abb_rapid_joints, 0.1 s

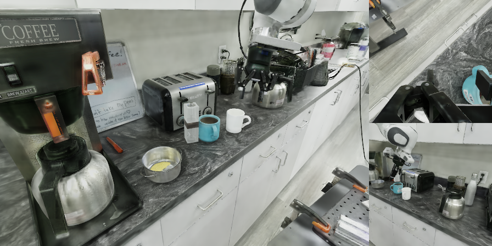R joints 2 -4 3 -127 25 108 23, 442 132 186, -26 38 -89, 54 82 19, 60. Camera 49 631 428, 75 -45 -49, -52 -85 -2
MoveAbsJ [1.6,-3.8,2.8,-127.4,25.3,108.4,22.9], vmax, fine, tool0;
g_MoveTo 60.3;

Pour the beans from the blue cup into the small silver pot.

MoveAbsJ [1.8,7.4,3.0,-117.2,28.8,106.0,29.9], vmax, fine, tool0;
g_MoveTo 54.7;
